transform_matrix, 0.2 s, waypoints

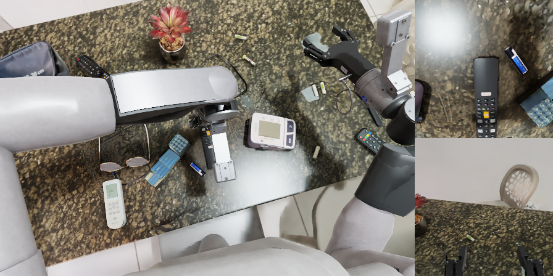R 464 -331 237, 93 23 -27, 24 -97 -1, 70. L 374 -51 76, 17 0 -99, 1 100 0, 58. Camera 146 3 748, 27 -6 -96, -21 -98 0
right matrix: 0.269 0.238 0.933 0.464 0.059 -0.971 0.231 -0.331 0.961 -0.007 -0.275 0.237; gripper: 0.070
left matrix: -0.985 0.006 0.171 0.374 0.007 1.000 0.003 -0.051 -0.171 0.004 -0.985 0.076; gripper: 0.058

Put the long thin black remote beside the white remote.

left matrix: -0.985 0.003 0.175 0.376 0.004 1.000 0.007 -0.051 -0.175 0.007 -0.984 0.075
